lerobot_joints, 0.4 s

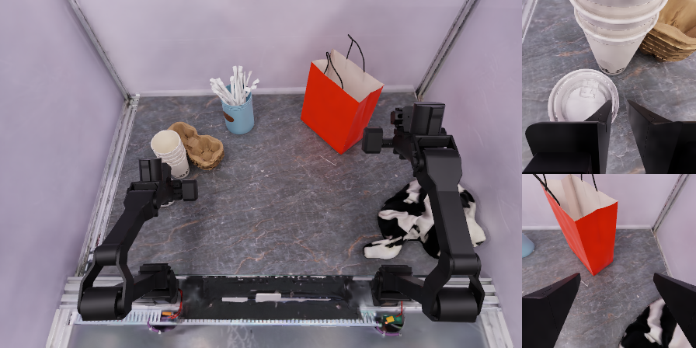R joints -1 70 73 -43 0 0, 353 -311 278, 76 -1 -65, -1 -100 0, 86. L joints 2 69 35 -21 0 0, 299 316 78, 57 2 -82, 4 -100 1, 17. Camera -150 0 971, 49 4 -87, 1 -100 -4
{"right_j1.pos": -0.9, "right_j2.pos": 69.7, "right_j3.pos": 73.1, "right_j4.pos": -43.5, "right_j5.pos": -0.2, "right_j6.pos": -0.2, "right_grip.pos": 100, "left_j1.pos": 1.9, "left_j2.pos": 68.9, "left_j3.pos": 35.0, "left_j4.pos": -21.0, "left_j5.pos": 0.4, "left_j6.pos": -0.3, "left_grip.pos": 20}

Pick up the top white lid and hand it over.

{"right_j1.pos": -0.9, "right_j2.pos": 69.7, "right_j3.pos": 73.1, "right_j4.pos": -43.5, "right_j5.pos": -0.2, "right_j6.pos": -0.2, "right_grip.pos": 100, "left_j1.pos": 2.0, "left_j2.pos": 71.0, "left_j3.pos": 34.4, "left_j4.pos": -18.2, "left_j5.pos": 0.6, "left_j6.pos": -0.3, "left_grip.pos": 20}
